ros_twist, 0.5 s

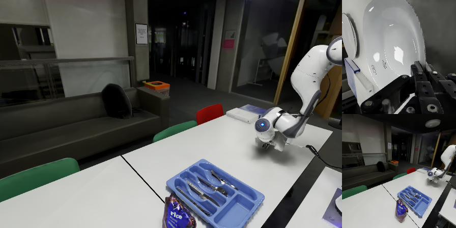R 447 -222 70, 11 -78 -61, -10 60 -79, 5. Camera 83 894 654, 72 -58 -38, -62 -78 3

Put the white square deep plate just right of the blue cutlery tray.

twist: {linear: {x: 0.004, y: 0.129, z: 0.004}, angular: {x: 0.00, y: 0.00, z: 0.40}}
gripper: {position: 0.000}
